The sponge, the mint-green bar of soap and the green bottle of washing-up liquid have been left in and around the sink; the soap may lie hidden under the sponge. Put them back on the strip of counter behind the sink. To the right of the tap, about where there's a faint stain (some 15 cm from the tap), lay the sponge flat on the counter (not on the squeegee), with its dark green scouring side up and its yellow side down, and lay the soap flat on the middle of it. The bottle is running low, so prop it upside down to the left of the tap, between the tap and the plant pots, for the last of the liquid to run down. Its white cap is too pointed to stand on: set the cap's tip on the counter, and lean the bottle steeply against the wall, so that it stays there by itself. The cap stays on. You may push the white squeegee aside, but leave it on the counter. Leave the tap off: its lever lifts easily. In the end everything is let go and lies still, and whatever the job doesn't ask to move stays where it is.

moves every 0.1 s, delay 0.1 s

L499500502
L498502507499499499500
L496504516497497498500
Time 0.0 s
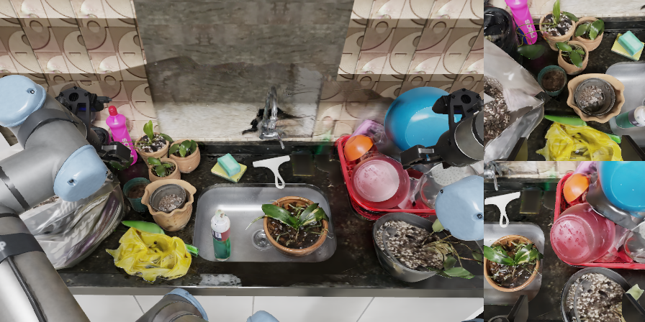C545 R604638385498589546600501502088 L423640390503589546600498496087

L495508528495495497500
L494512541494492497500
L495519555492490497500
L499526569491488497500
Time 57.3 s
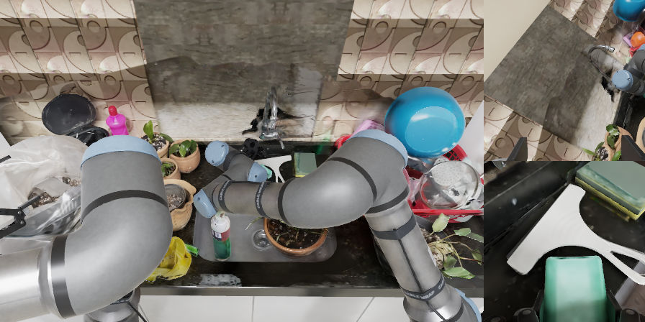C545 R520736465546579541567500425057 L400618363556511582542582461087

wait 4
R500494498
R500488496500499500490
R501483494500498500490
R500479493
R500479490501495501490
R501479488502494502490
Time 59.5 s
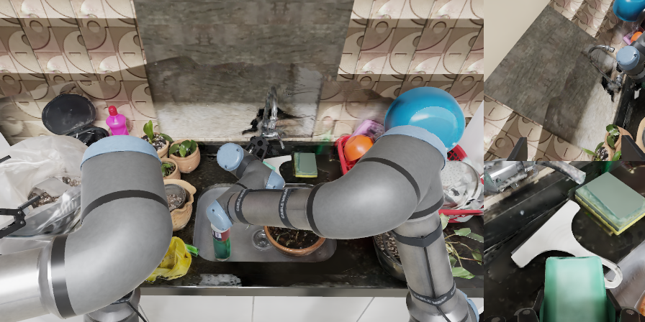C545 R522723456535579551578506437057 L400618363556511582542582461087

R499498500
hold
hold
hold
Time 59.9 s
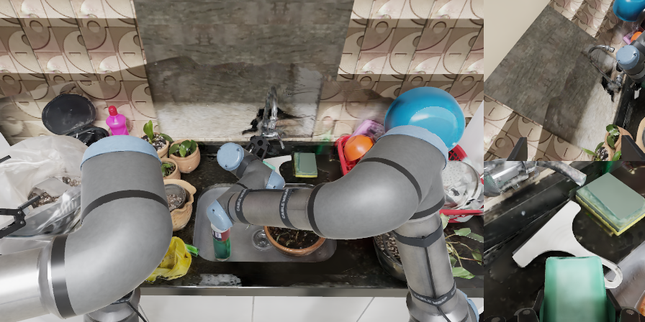C545 R522723456535579551578506437057 L400618363556511582542582461087

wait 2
R502501501
R507502503499498500490
R514504506498494501490
R524506510497490501490
R534507513497486501490
R542507516497482501490
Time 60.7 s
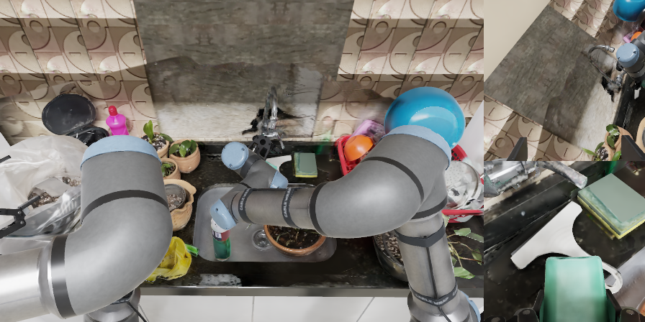C545 R525723458532580551580505441057 L400618363556511582542582461087

R549505518498479500490
R555502518500476500490
R558499517501474499490
R560496515503474497490
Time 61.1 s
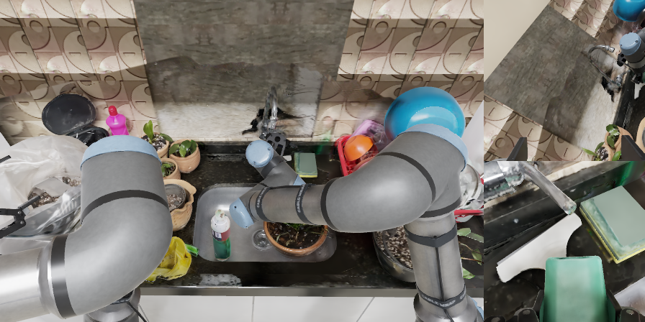C545 R535725462523581554589505455057 L400618363556511582542582461087

R559493512505474496490
R556490509506476495490
R550489506507478495490
R542489504507482495490
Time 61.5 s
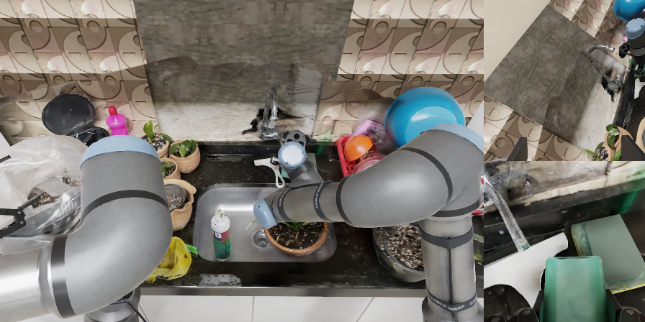C545 R549723465513579561597504475057 L400618363556511582542582461087

R532491502505487496490
R521494501504492497490
R513496500502495498490
R507498500
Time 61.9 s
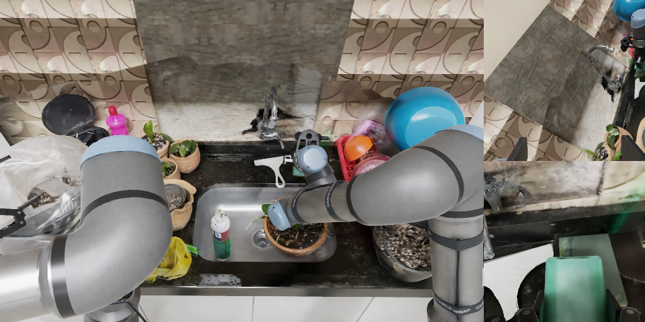C545 R557721466507575565599501488057 L400618363556511582542582461087

R504499500
R503500500
R502500500
hold
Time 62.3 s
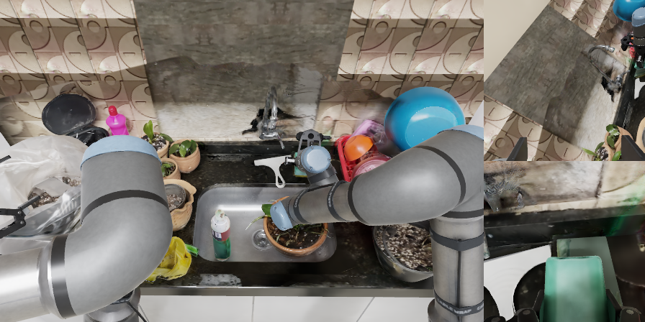C545 R558721466507575566599501489057 L400618363556511582542582461087

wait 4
R502502505
R505505510498499500490
R507507515
R508509516497498500490
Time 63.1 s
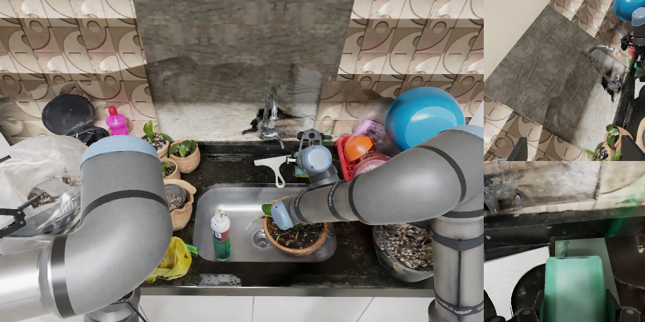C545 R559721467506575566599501490057 L400618363556511582542582461087

R509510517496498500490
R509510518496498500490
R510510519496498500490
R510511519496498500490
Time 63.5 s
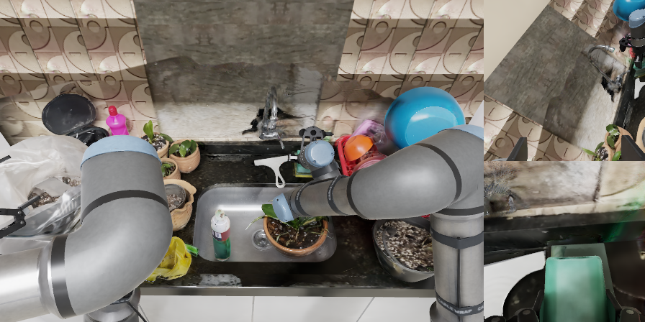C545 R561722472505577564600500491057 L400618363556511582542582461087

R508509515497498500490
R507510515497498500490
R507512515497498500490
R507513515497498500490
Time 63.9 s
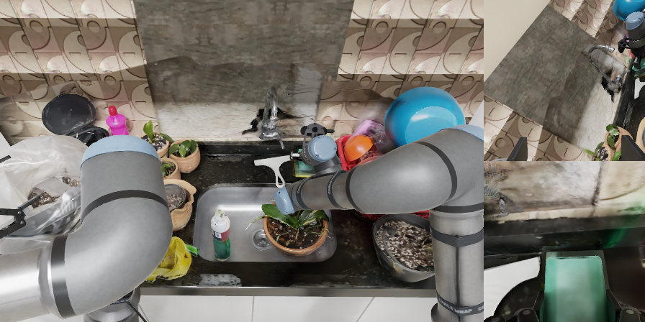C545 R563724476504578562600500493057 L400618363556511582542582461087

R506516514
R504518513
R502515509
R501512506
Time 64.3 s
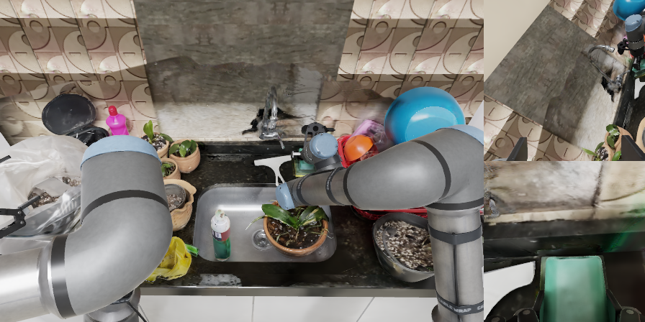C545 R564727479503579561600500494057 L400618363556511582542582461087

R500507504
R500505502
R500503501499500500516
R500502501499500500516
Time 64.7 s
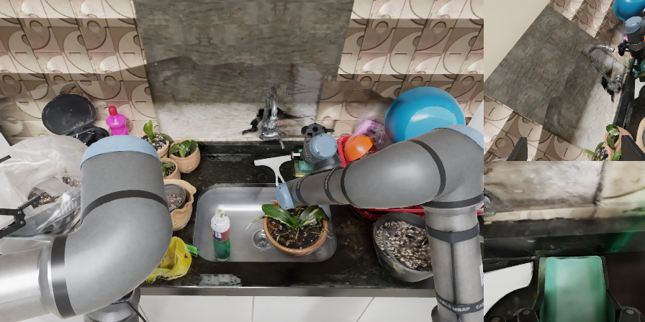C545 R565729480503580561600500494057 L400618363556511582542582461087

R500502501499500500516
R500502500499500500516
R500501500500500500515
hold
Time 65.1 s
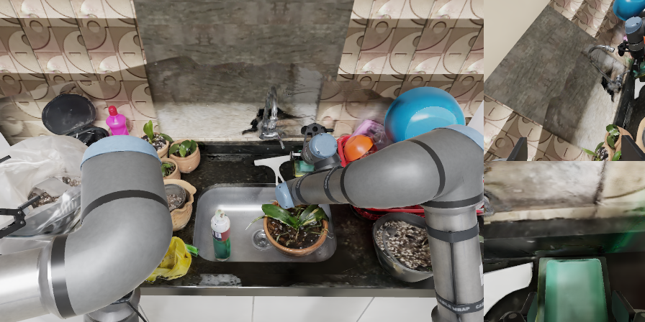C545 R565730480503580560600500494073 L400618363556511582542582461087

hold
hold
hold
hold
hold
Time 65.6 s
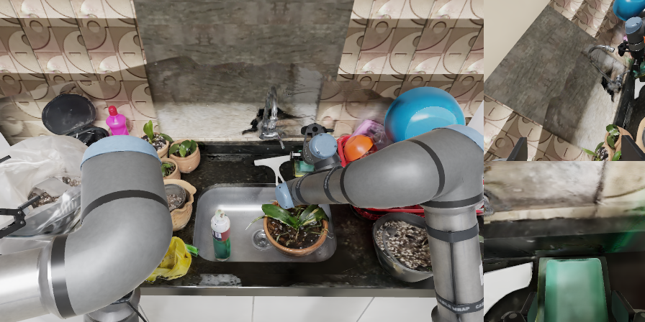C545 R565730480503580560600500494072 L400618363556511582542582461087

hold
R500495496
R500491492
R500486488
R500485488
R500485486500501500506
